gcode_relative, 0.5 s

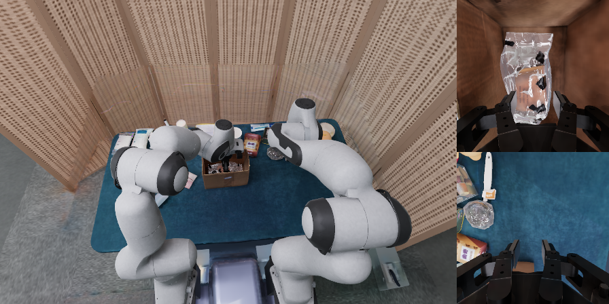R 438 -266 266, 0 0 -100, -100 -6 0, 30. L 486 19 111, 0 0 -100, -100 -4 0, 49. Camera -181 17 1224, 56 -1 -83, -4 -100 -1

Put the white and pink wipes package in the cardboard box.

T1 G91 G1 X0.0 Y0.0 Z0.0 A0.0 B0.0 C0.0 S29.7
T2 G91 G1 X1.8 Y11.8 Z95.9 A-0.2 B-0.1 C-0.9 S85.0
